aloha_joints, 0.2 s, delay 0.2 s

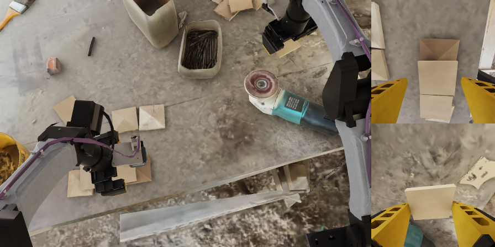R joints 2 147 144 -80 -4 -16, 518 -282 68, 13 6 -99, 32 -95 -2, 68. L joints -16 95 57 -46 10 73, 276 201 36, 4 -20 -98, -100 -1 -4, 92. Camera -7 -7 849, 41 3 -91, -17 -98 -11
[-0.278, 1.659, 0.987, -0.802, 0.181, 1.278, 0.99, 0.034, 2.562, 2.508, -1.388, -0.061, -0.288, 0.73]

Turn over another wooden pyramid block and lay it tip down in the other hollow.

[-0.264, 1.550, 1.107, -0.987, 0.266, 1.308, 1.00, -0.022, 2.328, 2.329, -1.516, -0.292, -0.347, 0.29]
